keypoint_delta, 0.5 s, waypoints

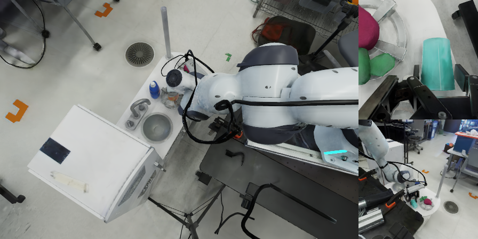R 83 1030 464, 31 91 27, 67 0 -74, 52. Camera 1060, 0 96 28, 100 0 0

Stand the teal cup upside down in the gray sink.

R507494507485507494497505484
